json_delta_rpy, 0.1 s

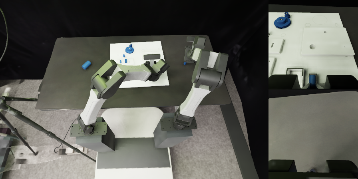R 410 -378 40, 65 -12 -75, -18 -98 0, 13. L 337 -122 29, 79 0 -62, 0 -100 1, 11. Camera -192 2 830, 46 -2 -89, -6 -100 -1

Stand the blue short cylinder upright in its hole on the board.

{"right": {"position": {"x": 0.1, "y": 0.1, "z": 3.1}, "grip": 0.04}, "left": {"position": {"x": 0.0, "y": 0.1, "z": -0.8}, "rotation": {"roll": 0.1, "pitch": -0.1, "yaw": 0.1}, "grip": 0.01}}
